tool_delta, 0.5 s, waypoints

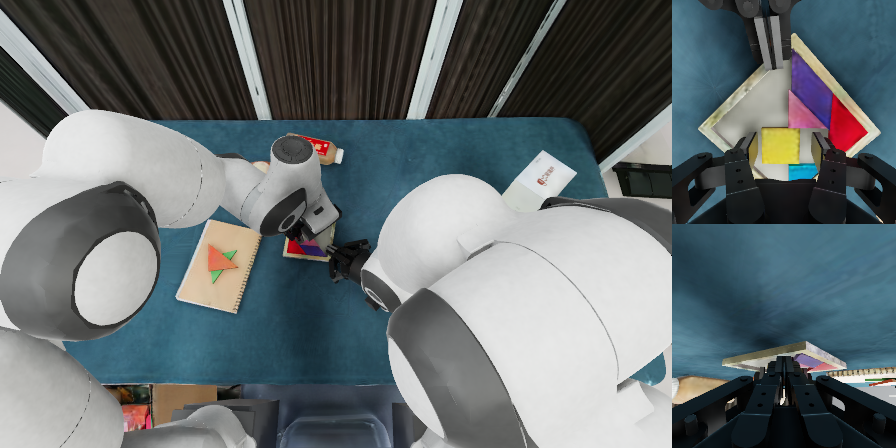R -13 839 303, -60 57 56, -68 0 -73, 1. L -75 843 361, 1 100 -3, -77 -1 -64, 48. Camera 867, -1 91 41, 100 1 0

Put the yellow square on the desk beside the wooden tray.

R530502504500506500499 L497498502501497499499
